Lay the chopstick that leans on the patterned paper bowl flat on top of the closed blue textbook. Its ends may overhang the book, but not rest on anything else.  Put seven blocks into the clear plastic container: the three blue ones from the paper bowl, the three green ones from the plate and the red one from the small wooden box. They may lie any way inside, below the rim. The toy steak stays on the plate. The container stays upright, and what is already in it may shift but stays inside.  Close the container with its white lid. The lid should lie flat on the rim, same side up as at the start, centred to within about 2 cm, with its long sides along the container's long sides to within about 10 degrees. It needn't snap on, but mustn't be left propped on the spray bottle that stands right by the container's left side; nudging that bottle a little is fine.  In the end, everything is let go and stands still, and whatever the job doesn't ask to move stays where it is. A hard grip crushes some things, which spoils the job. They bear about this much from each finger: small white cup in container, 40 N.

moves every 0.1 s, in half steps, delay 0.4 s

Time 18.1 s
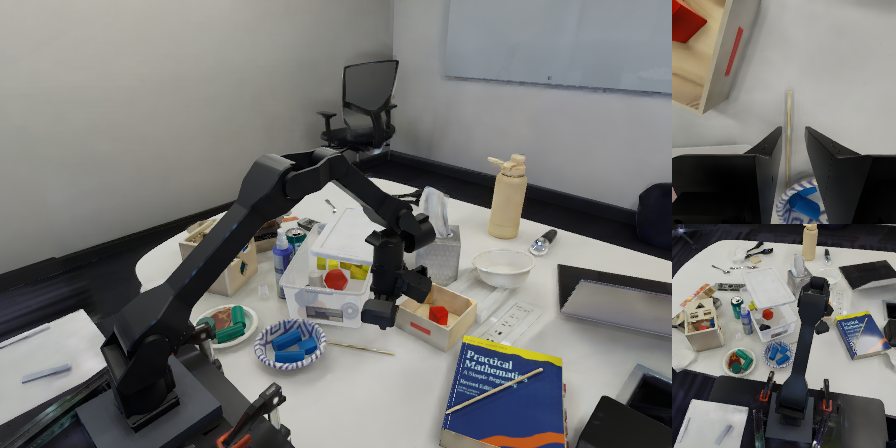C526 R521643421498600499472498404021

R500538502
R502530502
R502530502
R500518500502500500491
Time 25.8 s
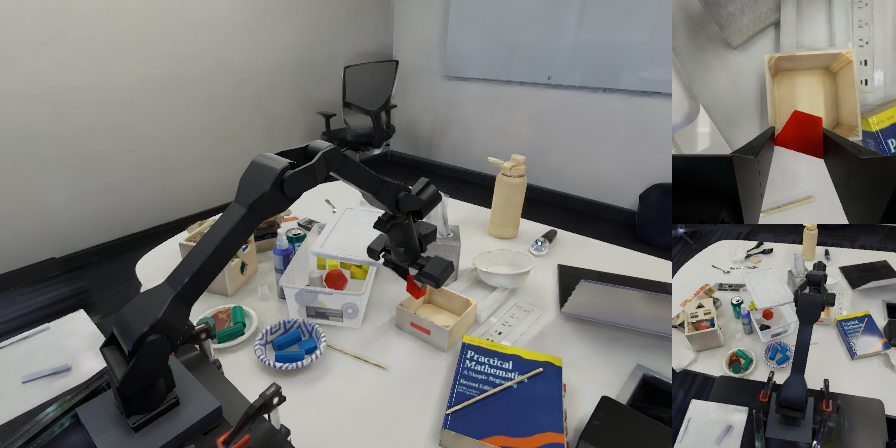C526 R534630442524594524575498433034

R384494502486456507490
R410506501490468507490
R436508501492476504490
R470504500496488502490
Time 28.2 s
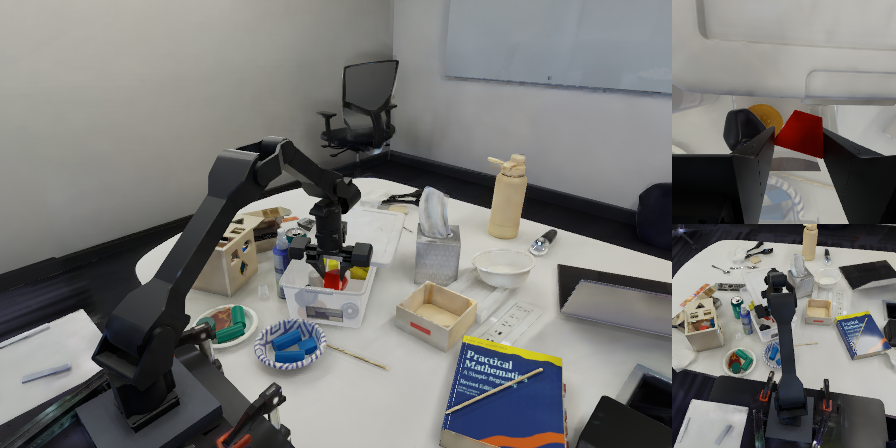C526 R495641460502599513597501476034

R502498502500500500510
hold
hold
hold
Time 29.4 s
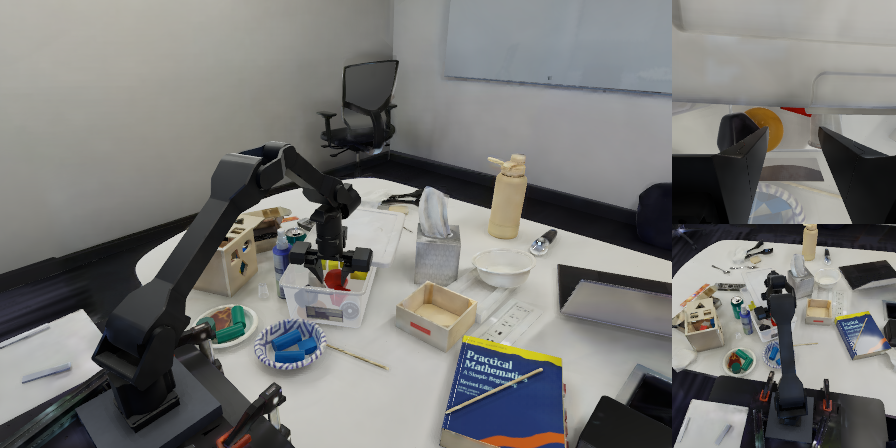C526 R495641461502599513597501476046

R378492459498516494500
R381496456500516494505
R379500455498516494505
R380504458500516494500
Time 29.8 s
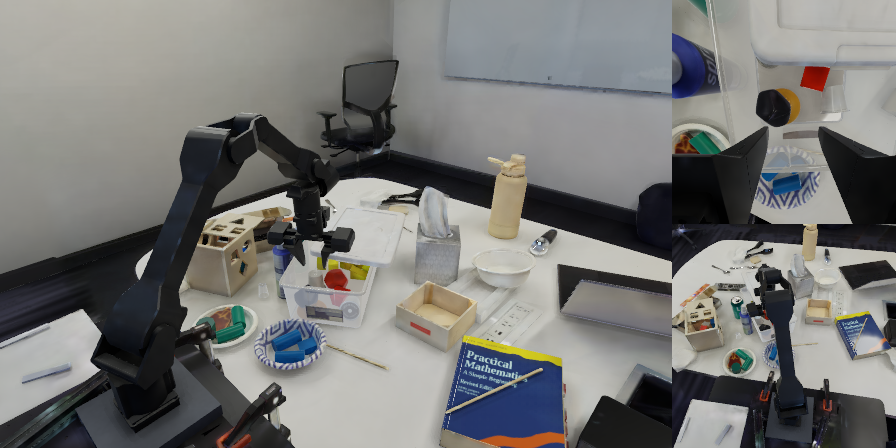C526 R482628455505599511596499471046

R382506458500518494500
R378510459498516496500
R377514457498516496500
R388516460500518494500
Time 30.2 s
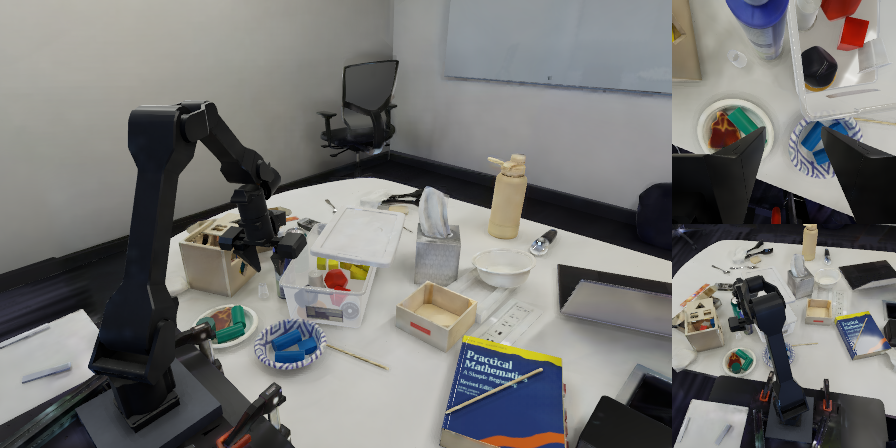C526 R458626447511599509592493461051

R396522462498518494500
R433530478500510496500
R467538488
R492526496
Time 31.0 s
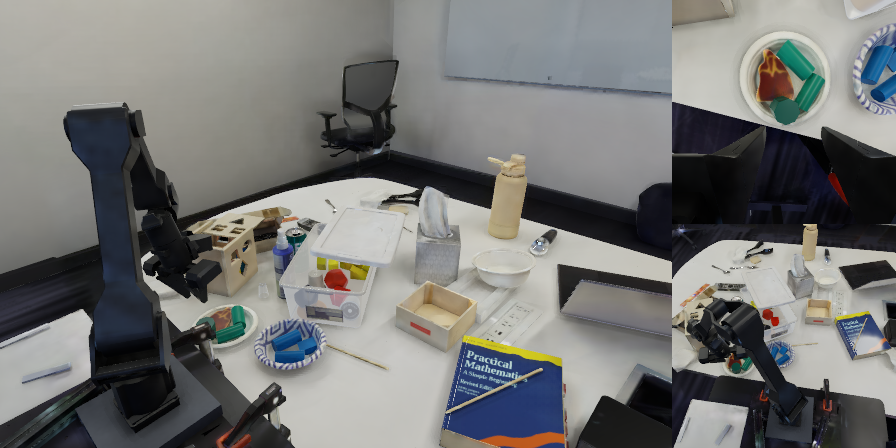C526 R423634434521598505583485446051

R504528506488474505500
R505542510480458507500
R502550508474450509500
R504554504482466507500
R506558502492484504500
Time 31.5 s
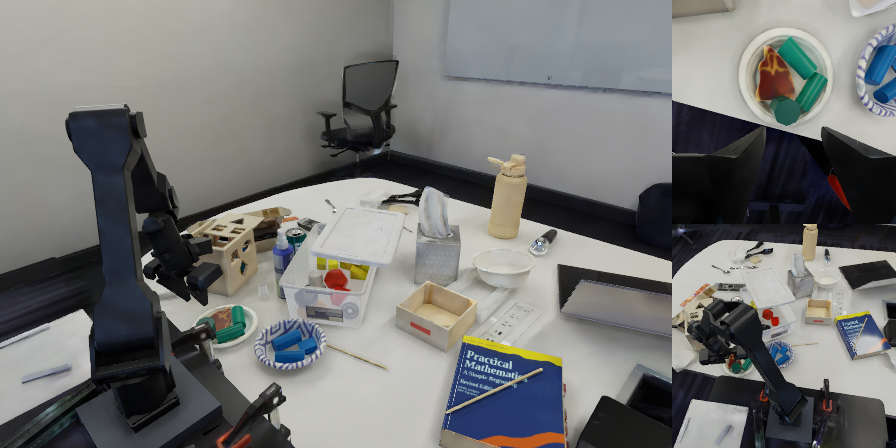C526 R423636434520598503586484451051

R506552502
R506544500
R502524498498500500471
R500508498498500500471
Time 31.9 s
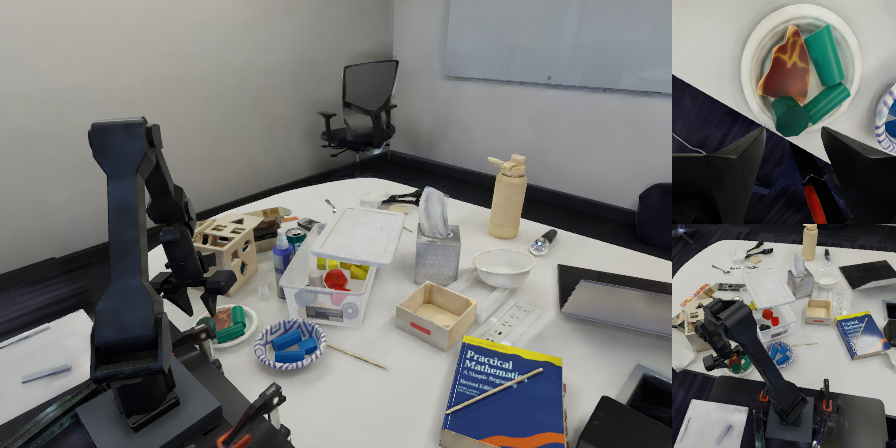C526 R424646435514599495596485476051

R500500502500500500484
R500502500500500500486
R500500500500500500486
R500500500500500500486
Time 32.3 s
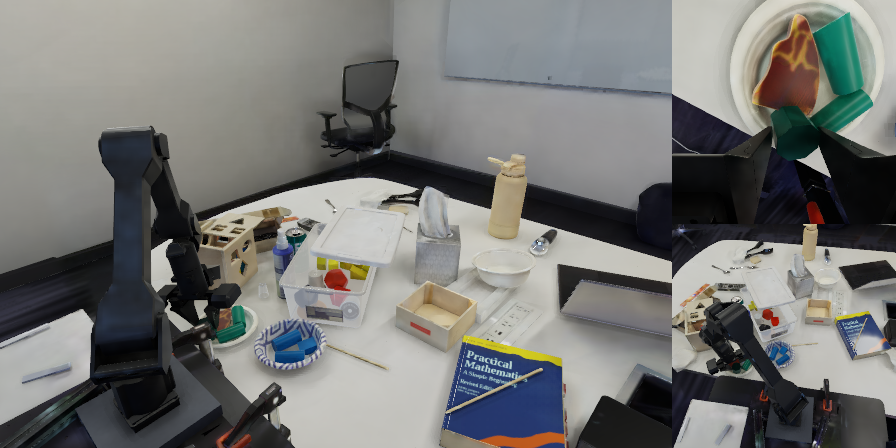C526 R425653435513599494596486477038

R498472500
R496444502
R512412505
R528394506502500502490
R571410512508498504490
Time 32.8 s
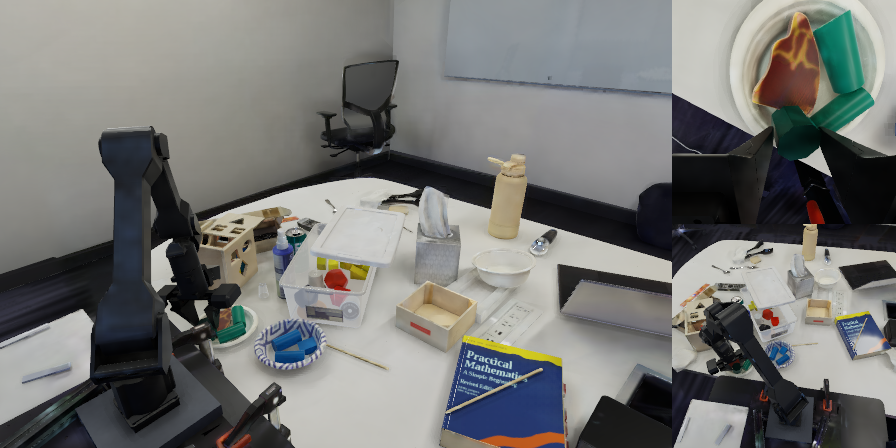C526 R425653435513599494596486477037

R605438516512494505490
R627456519514494505490
R627460521514496505490
R625468521514496505490
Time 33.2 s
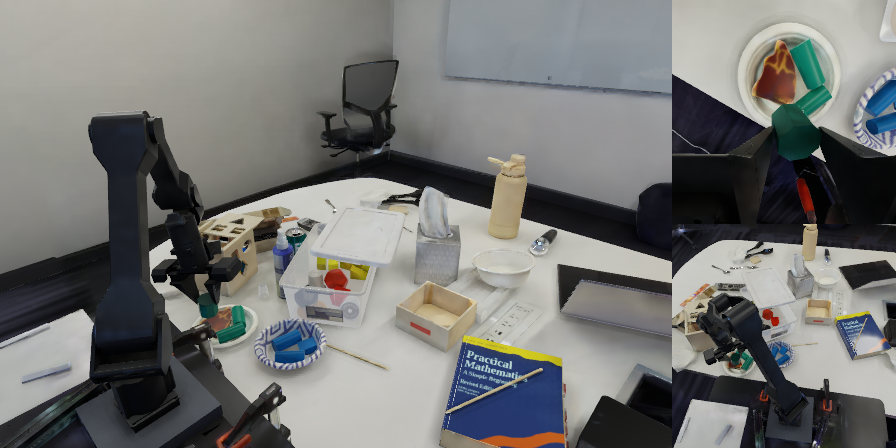C526 R431633437512599496597487477037

R627470521516494505490
R621478519514494505490
R617484520512496503490
R589494515508498504490
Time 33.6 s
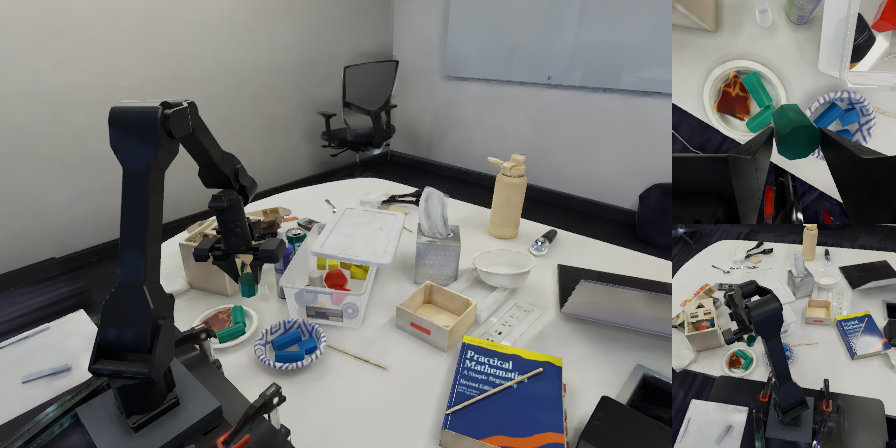C526 R453627441508600504598494479037

R563498511506498504490
R528500504
R510498501
hold
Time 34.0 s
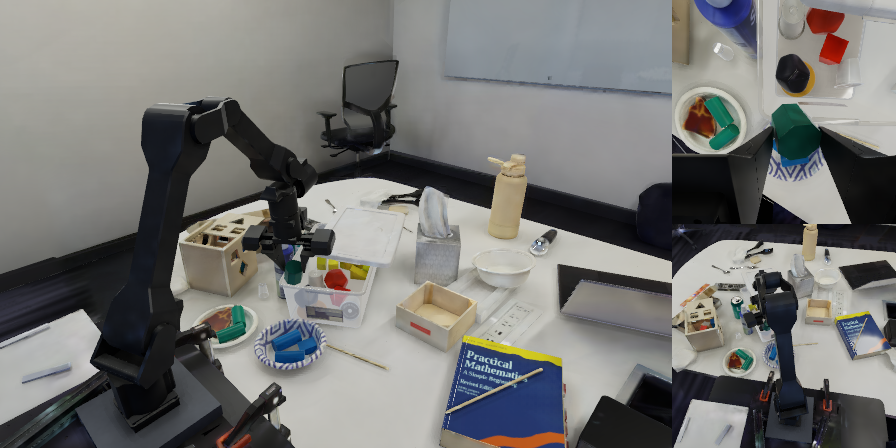C526 R477623445503599514598500481037

hold
hold
hold
R521500515498504500490
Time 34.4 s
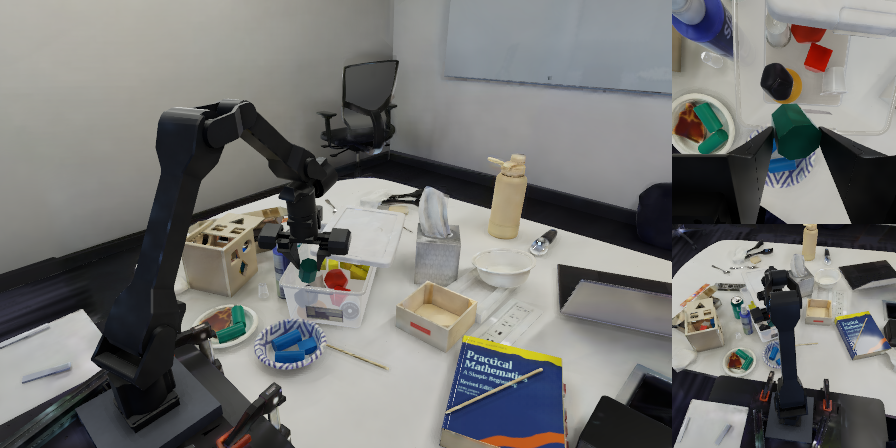C526 R482623446502599516598502482037

R542498528496508500490
R560522539496512500490
R564546543496514500490
R544568530496510500490
R521578513
R504574504
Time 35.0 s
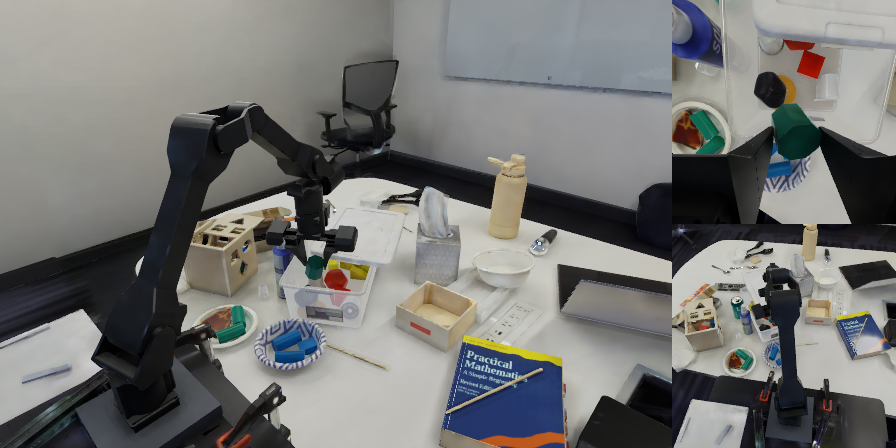C526 R487624450502599515598502479037

R500562502
R502550500
R500544500
R500526498500500500514
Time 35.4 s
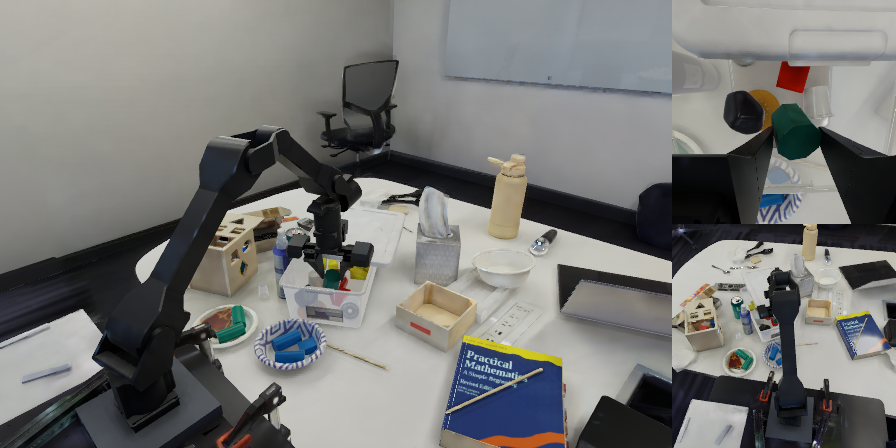C526 R495637454502599512596501473037

R498510500500498500511
R500502500500498500508
R502502500500500500495
hold
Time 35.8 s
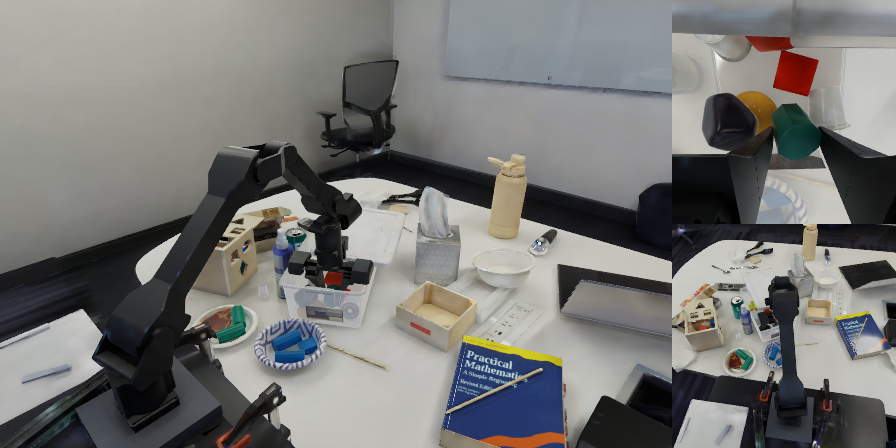C526 R495647454502599513596501473038

hold
hold
hold
hold
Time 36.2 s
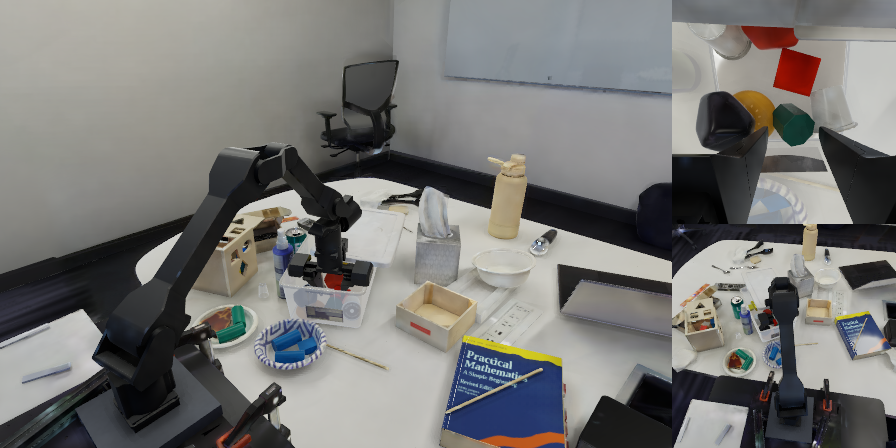C526 R495648454502599513596501473047

hold
R500470498
R498442500
R490410497
R478392493500498500500
R431426486494482498500
R389472478490468497500
R362502473488462495500
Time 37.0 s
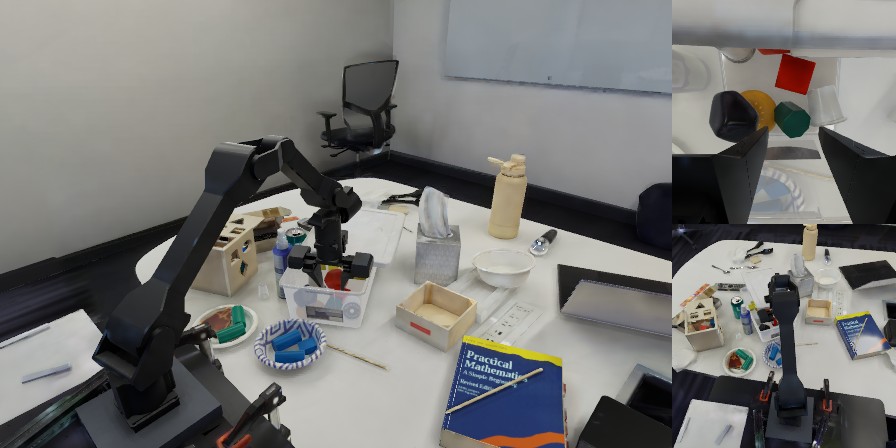C526 R494640454502599513596501473047

R366506473488464495500
R368508475488464495500
R368512475488464495500
R377526477490466495500
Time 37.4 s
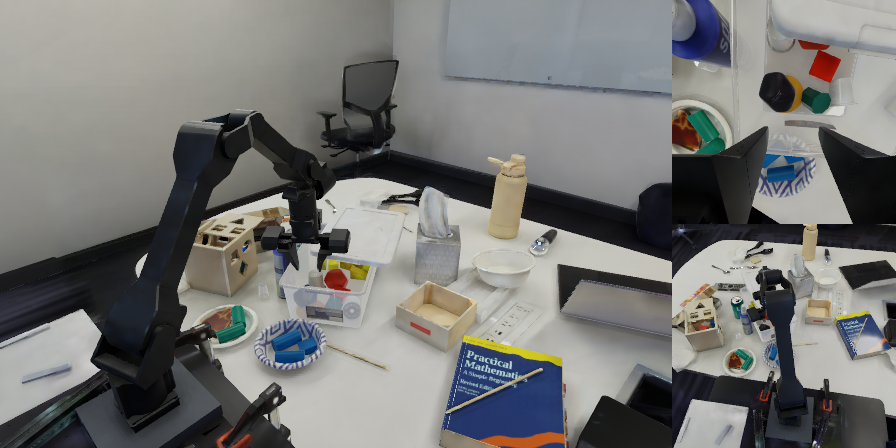C526 R478628451502600509599499488047

R387536478490468495500
R429544484494482496500
R464548492498494498500
R492532496
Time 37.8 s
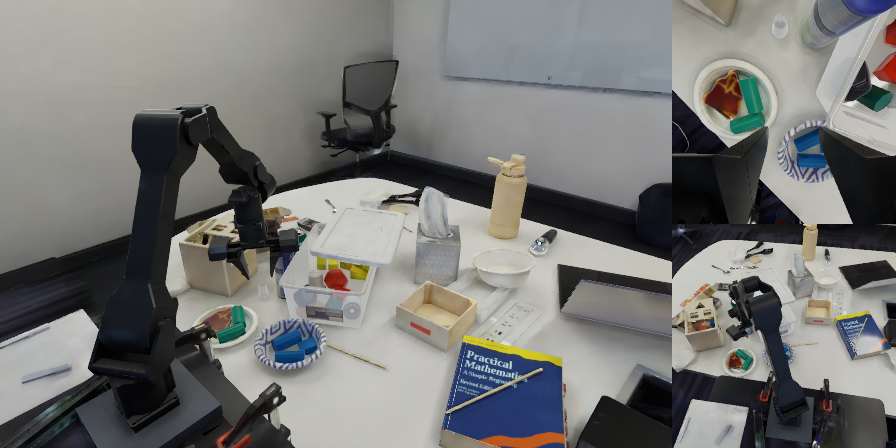C526 R452629447504600502599496514047

R498510498
hold
hold
hold
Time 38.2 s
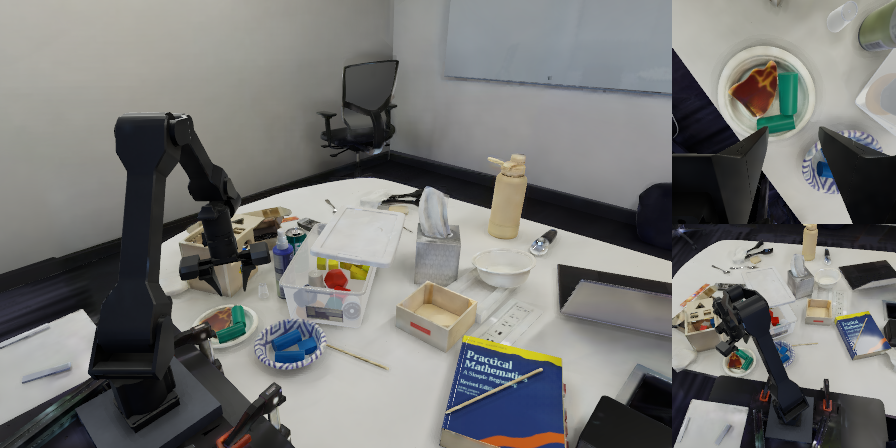C526 R440637444506600499597494525047

R504514496514498505500
R510528491531496508500
R515544489545494514500
R514552491555492515500
R508560502535494510500
R503562516512498501500
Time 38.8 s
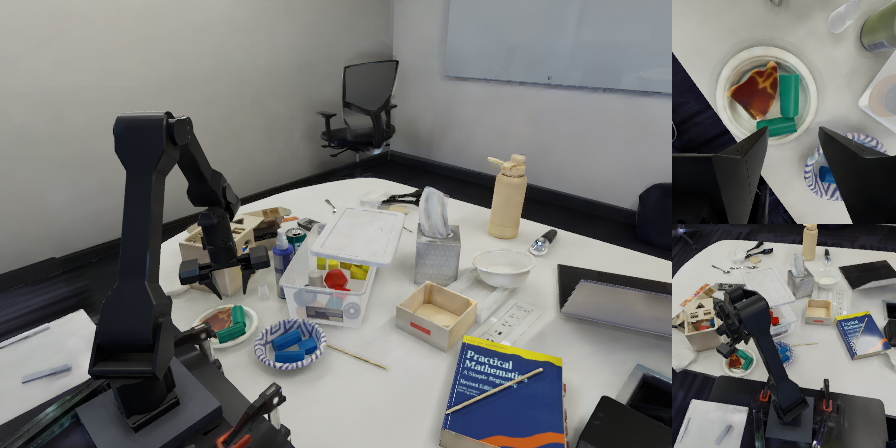C526 R440639443505600505597494525047

R501554520
R503544518
R501524510500500500467
R500508506500500500467
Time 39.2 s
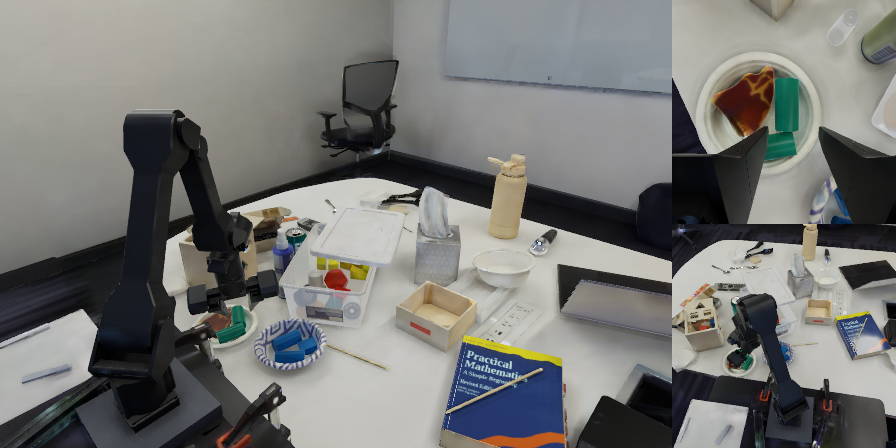C526 R442650443496595532596495527047

R500502500500500500482
R500500502500500500488
R500502498500500500488
R500500500500500500488
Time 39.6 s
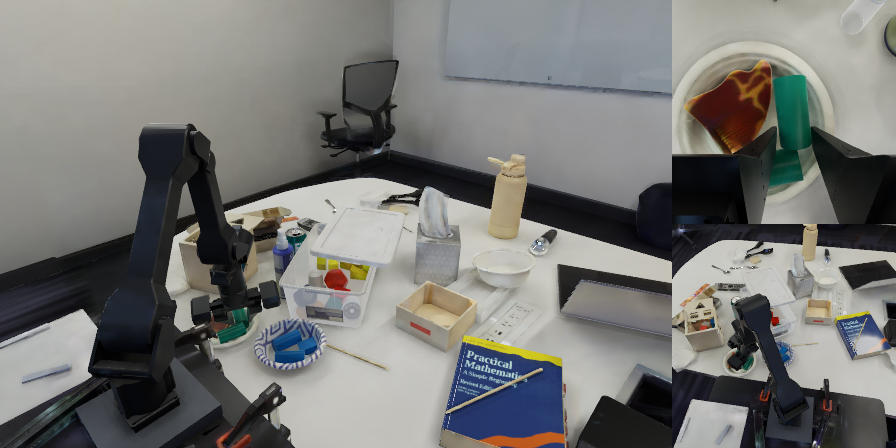C526 R442658445496595532596495527029

hold
R502474494
R499450490
R511416487
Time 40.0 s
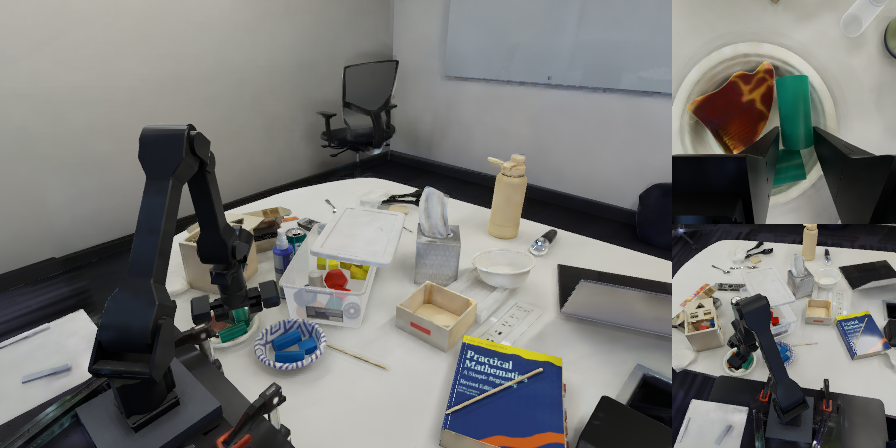C526 R442658445496595532596495527026

R521398485
R551396489496516502490
R576404498492532504490
R600422505490540505490
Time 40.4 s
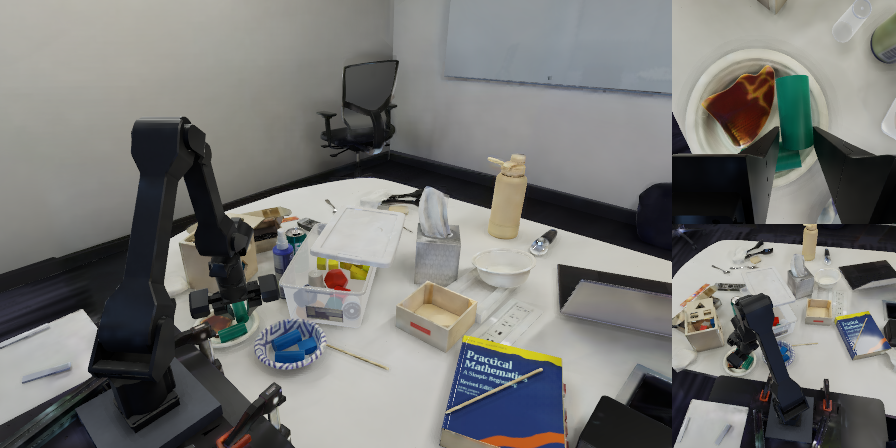C526 R442651444496595532596495527026

R612440506492540504490
R614464506492542504490
R608478506490542507490
R582492506492532504490
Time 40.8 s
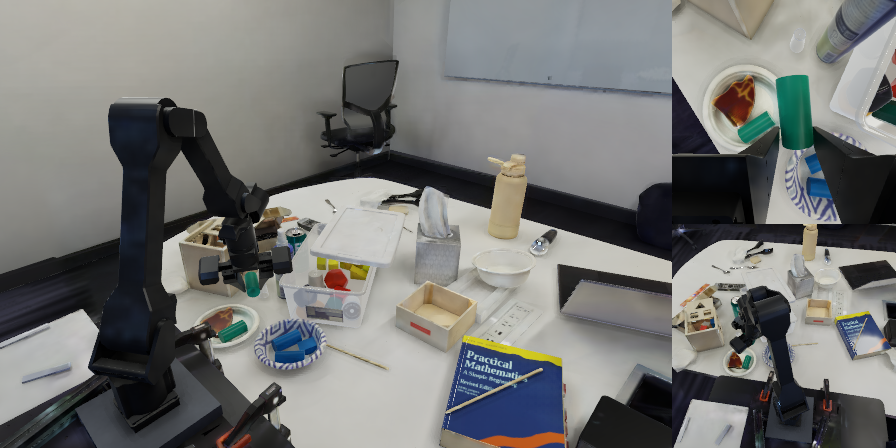C526 R453632443498596528599498514026

R558496505494522504490
R528500502498512502490
R510498501
hold
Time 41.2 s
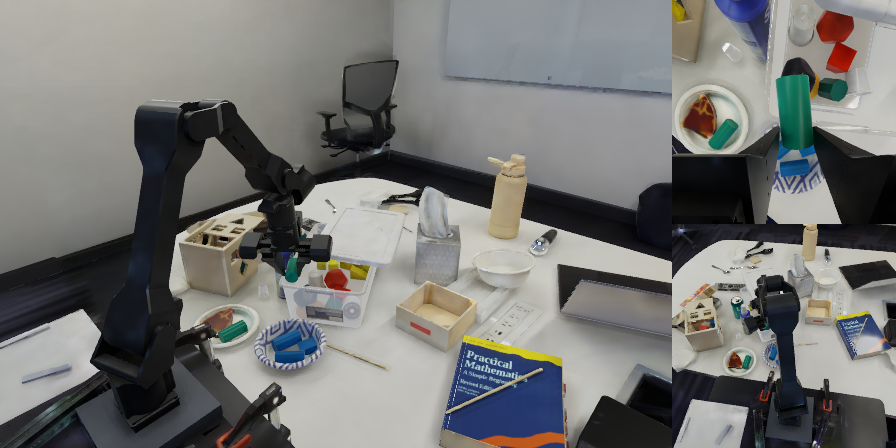C526 R475625444503598522599501485026

hold
hold
hold
hold
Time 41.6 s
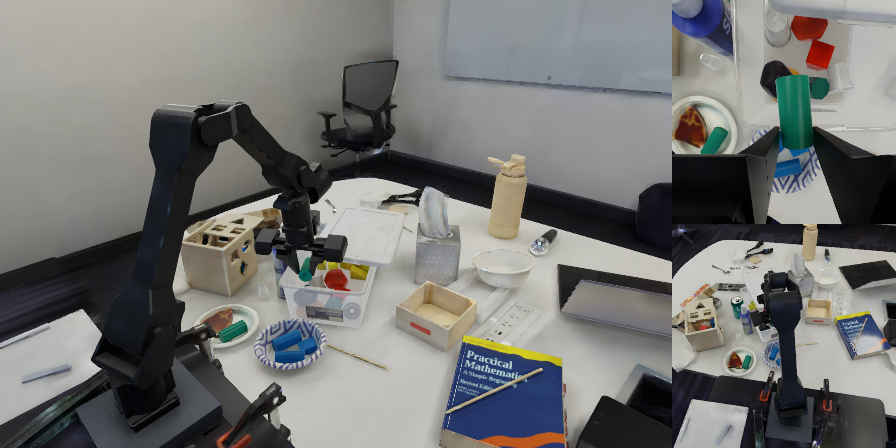C526 R480625444503598520597501478026

hold
R517504517496500500490
R530512538492502502490
R547526554490504503490
R549540557490504503490
R534554538494502500490
R513560523
R507558522
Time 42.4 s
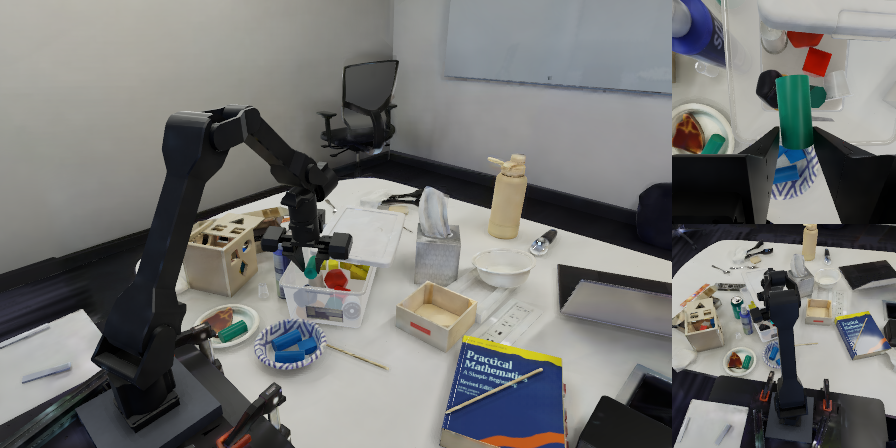C526 R484627450502599517597502477026

R508544534
R508534534
R506532530
R503518518500500500514
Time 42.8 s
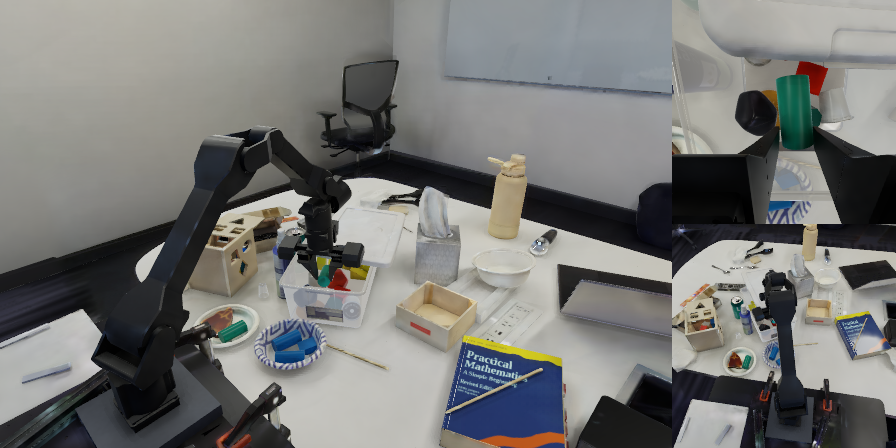C526 R490638456502599513597501476026

R502506506500500500513
R500502500500500500509
hold
hold
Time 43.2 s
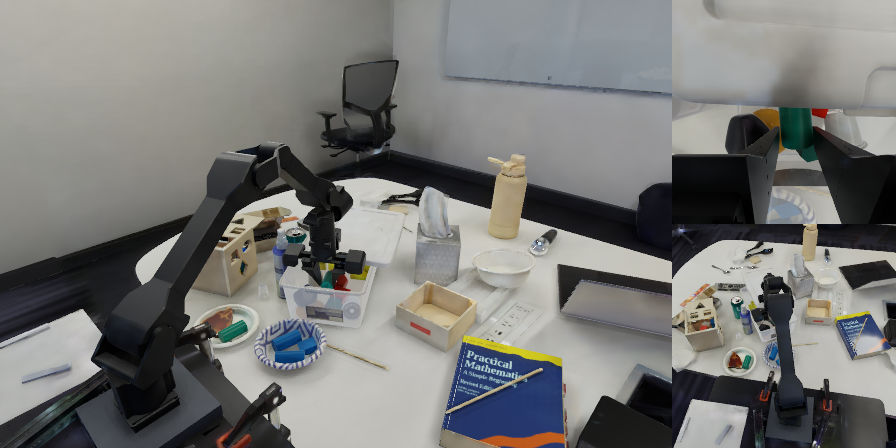C526 R491645462502599513597501476027

hold
hold
hold
hold
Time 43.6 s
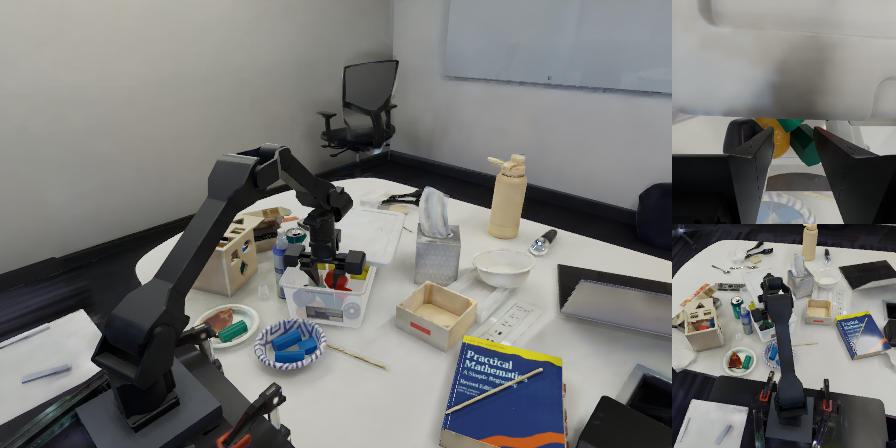C526 R491646462502599513597501476037

R493480482
R490460460
R488422457
R482394461
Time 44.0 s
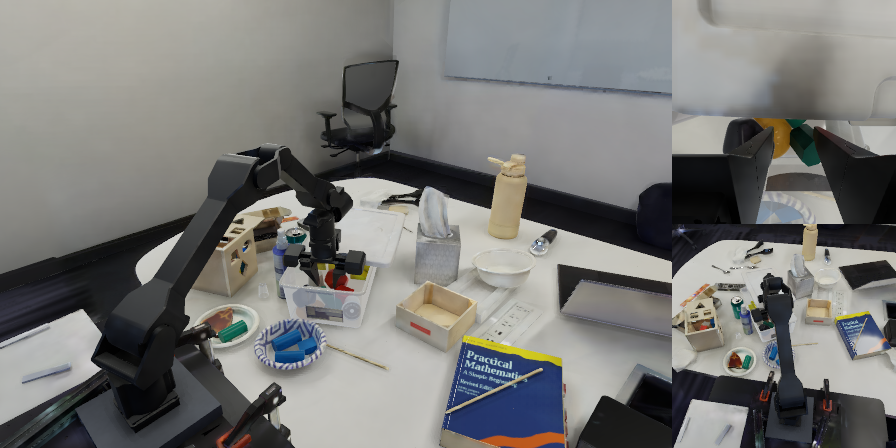C526 R491646462502599513597501476037

R441418451508478502520
R402454437516458501520
R382490430520450501524
R384498432522452501513
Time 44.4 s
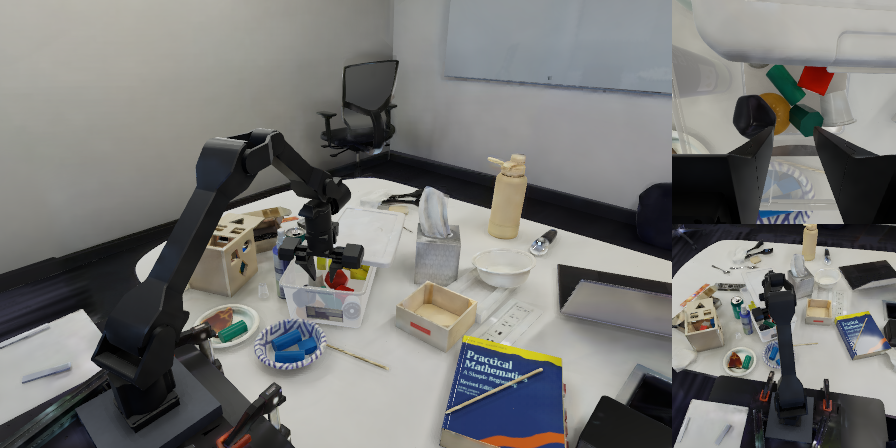C526 R489635456502599513597501475037

R384516434520454501507
R384532434518454501500
R393544442520454501500
R399552447520452501500
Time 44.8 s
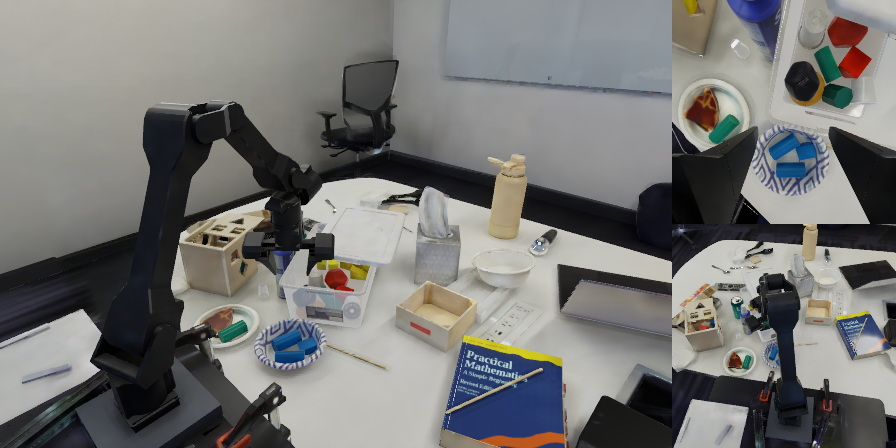C526 R470626444496597523600504502070

R430550470512472501500
R460546492504490500500
R486526503
R496508502
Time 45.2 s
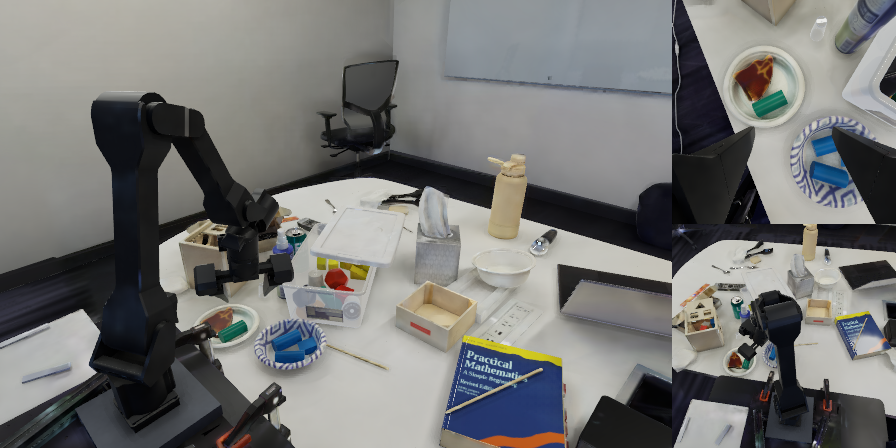C526 R448633431485593533594503534072

hold
hold
hold
R503510512500486500500
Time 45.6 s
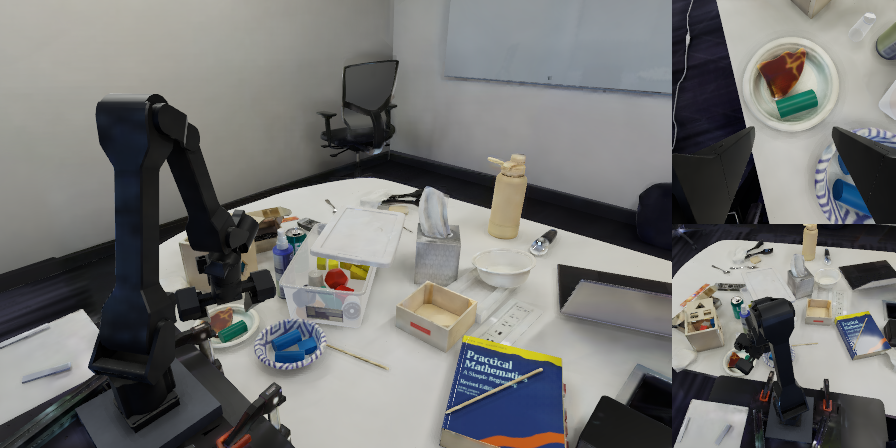C526 R440640428482592535591502542072

R503522522500470500500
R506536534502454500500
R504546540502448500500
R494554536500468500500
R486558529500490500500
R483552519
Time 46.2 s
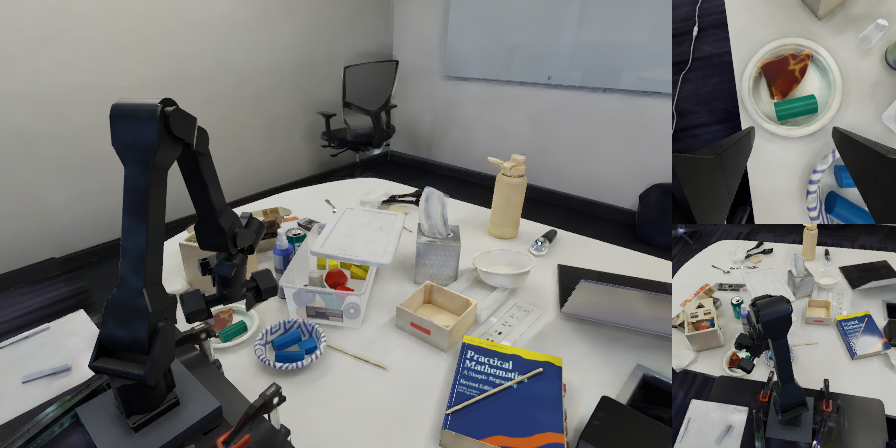C526 R441643431477592532584502554072

R489542517
R495522510500500500472
R498506504500500500472
R500500500500500500486
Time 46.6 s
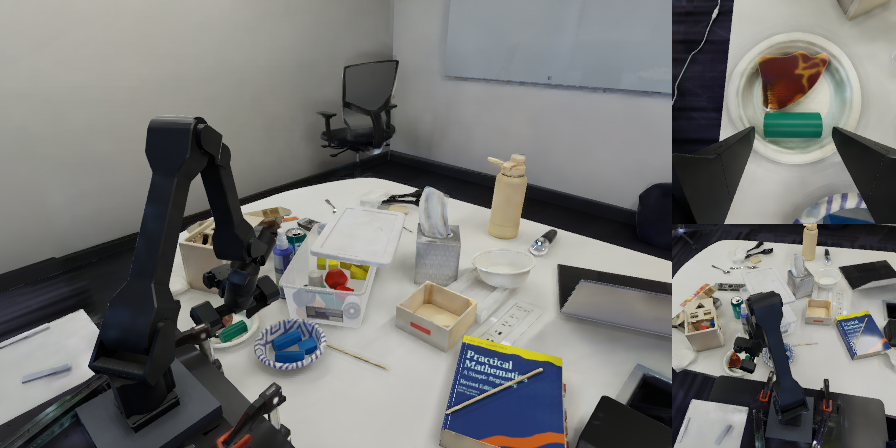C526 R439654437470591528573503568072

R500500500500500500489
R502500500500500498489
R500500500500500500489
hold
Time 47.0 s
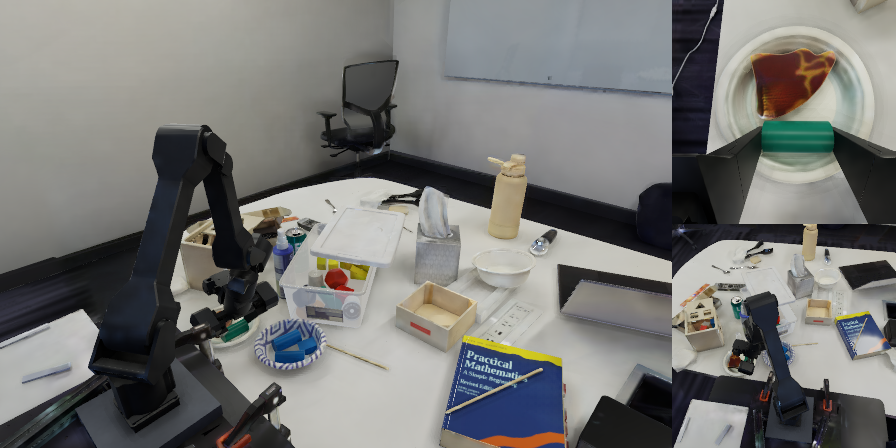C526 R438658439470591528573503569056

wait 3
R504478496
R508454494
R519426487
R527410484
R553414489494524498490
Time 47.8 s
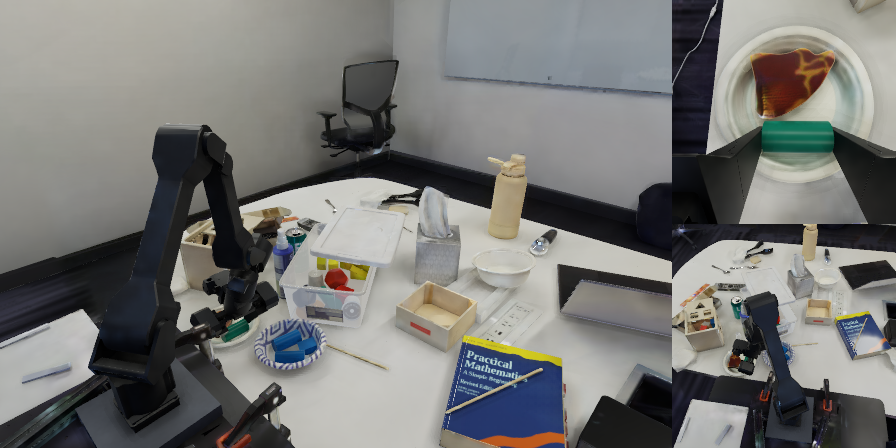C526 R438657439470591528573503569056

R572424494488546497490
R590438501484562497490
R600448503484566495490
R599456511484566495490
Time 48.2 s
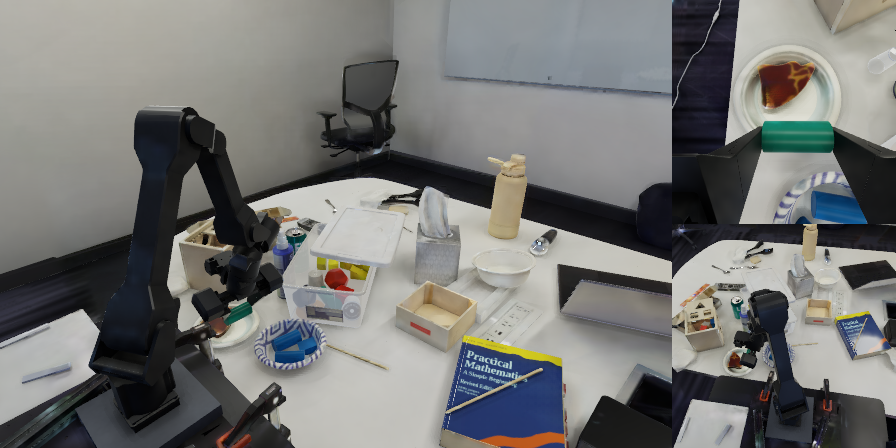C526 R444640437471592528575503566056

R595462515484566497490
R588468531486560497490
R584476539486556497490
R564486537490542497490
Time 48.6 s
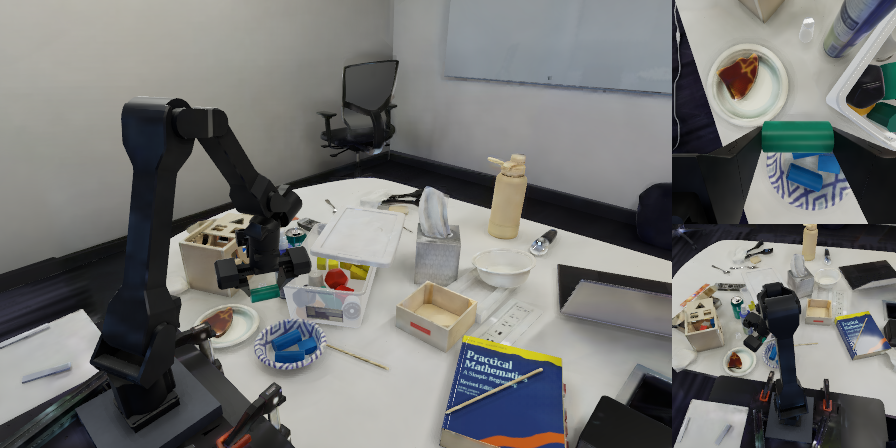C526 R461630437486595527595505531056

R542494528492530498490
R517500515496514498490
R504500506
hold
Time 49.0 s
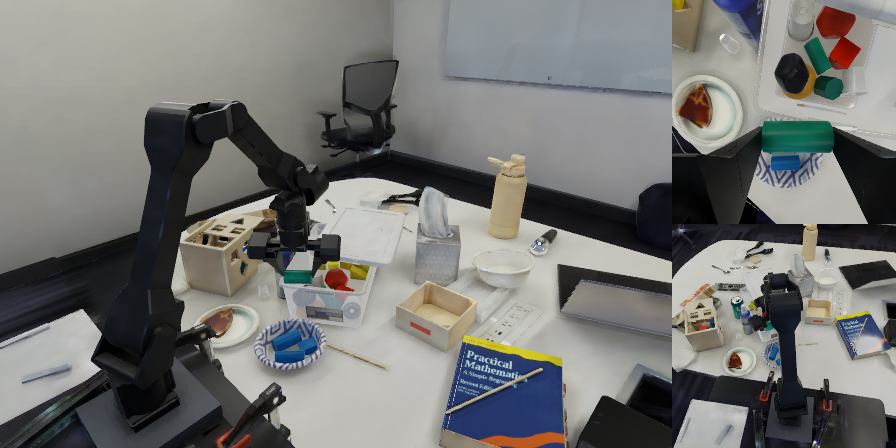C526 R478625443499598519600503490056

hold
hold
R515504521502502500490
R530506544504506500490
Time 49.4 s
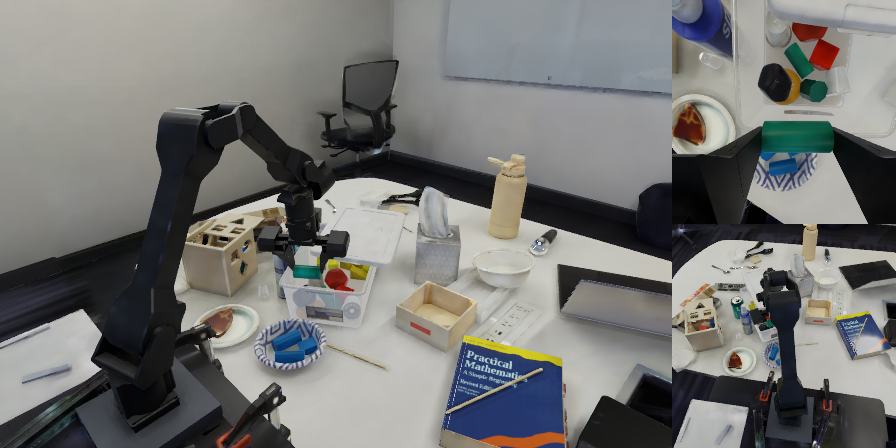C526 R482625446502599516598501481056

R546514570506510500490
R555520585508512500490
R544544570506508500490
R528564545
R513572519
